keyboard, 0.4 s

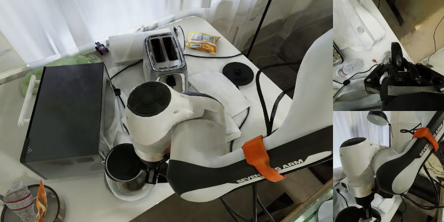R -23 612 191, 0 100 0, -13 0 -99, 40. Camera 768, 1 85 53, 100 -1 0

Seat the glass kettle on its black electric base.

> d13 r69 e3 x40
